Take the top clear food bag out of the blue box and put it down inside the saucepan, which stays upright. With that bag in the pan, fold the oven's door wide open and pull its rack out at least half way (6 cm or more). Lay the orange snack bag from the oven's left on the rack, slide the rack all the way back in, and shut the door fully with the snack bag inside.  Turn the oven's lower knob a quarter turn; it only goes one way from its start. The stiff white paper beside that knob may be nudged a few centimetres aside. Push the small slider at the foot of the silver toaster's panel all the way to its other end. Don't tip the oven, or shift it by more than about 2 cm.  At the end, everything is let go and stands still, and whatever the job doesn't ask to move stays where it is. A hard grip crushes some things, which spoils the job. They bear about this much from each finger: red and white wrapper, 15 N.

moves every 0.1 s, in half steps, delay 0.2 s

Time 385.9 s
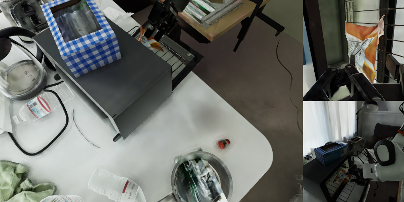C563 R497618368442560444544580540054e528485469

R507470532495500504500
R502480523495502504500
R500484519496502506500
R500486517496502506500
R501486515
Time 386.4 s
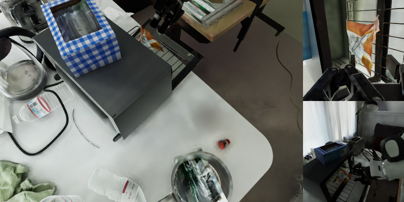C563 R500614372443559443544581539054e528484479

R504486511
R503490508
R501494504
R500498500
hold
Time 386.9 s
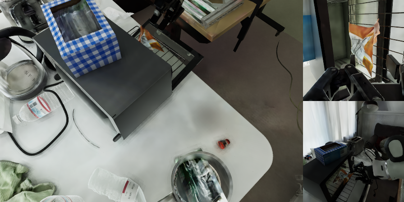C563 R500612374441557443543582537054e528484482

R501504496
R501504496
R501504496
R501504496
R501504496
R499504496
R499504496
R515526506508498493460
R529546517515496488460
R546568529522494484460
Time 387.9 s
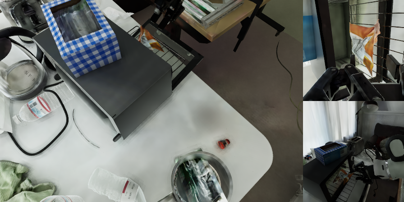C563 R501612374441557443543582537053e528484482

R552580535525494481464
R554588539525494481480
R551590537525494481487
R534590524520494485500
R518588511513496489500
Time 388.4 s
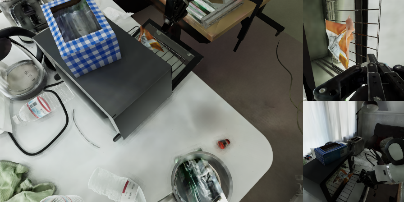C563 R508622379448568448549573547000e528484478

R491568480507498491500
R471548453502498493500
R454532435502498493500
R440522432502500493500
R432520433502500493500
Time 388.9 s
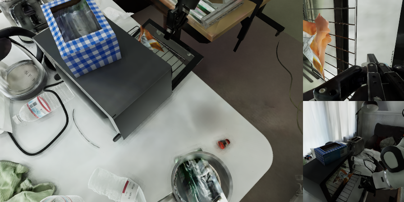C563 R509632378451573452550568553000e529486465

R432518437
R429516436
R428516434
R426516435
R426516433
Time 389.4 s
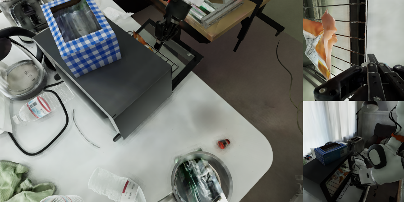C563 R500633368452574452552568552000e527489457

R429516436504494499500
R433514441504494499500
R441514451504494499500
R448514459504494499500
R461514473502494499500
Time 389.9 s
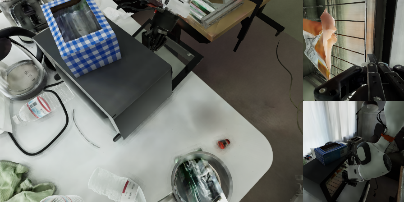C563 R489633356452574453553568552000e525493448

R472514486
R487504505
R496496514
R503492522
R504490524
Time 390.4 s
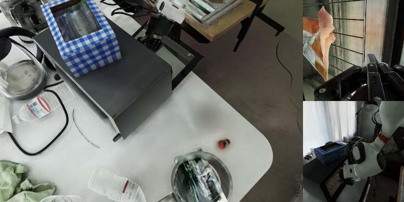C563 R487634353453574453552567553000e524494445

R508488529
R509484533
R510482535
R510482535
R510482535
R510482535
